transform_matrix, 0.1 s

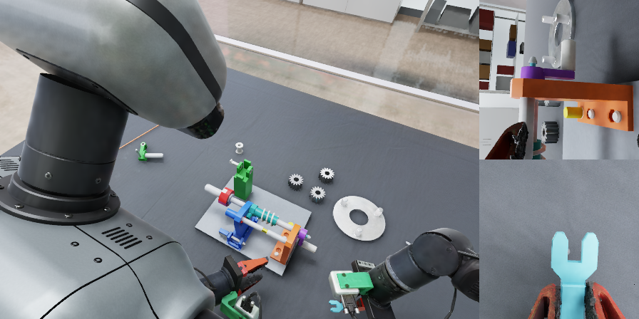R 247 -313 73, -29 29 -91, 86 50 -11, 11. L 212 -125 93, 80 -52 -30, -35 0 -94, 51. Camera 4 -197 696, 57 33 -76, 50 -87 0
right matrix: -0.428 0.857 -0.289 0.247 0.813 0.504 0.291 -0.313 0.395 -0.110 -0.912 0.073; gripper: 0.011
left matrix: -0.481 -0.352 0.803 0.212 -0.857 -0.005 -0.515 -0.125 0.185 -0.936 -0.299 0.093; gripper: 0.051

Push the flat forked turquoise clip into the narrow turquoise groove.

right matrix: -0.109 0.952 -0.286 0.258 0.898 0.218 0.383 -0.311 0.427 -0.215 -0.878 0.087; gripper: 0.000
left matrix: -0.482 -0.351 0.803 0.213 -0.857 -0.004 -0.516 -0.125 0.184 -0.936 -0.299 0.093
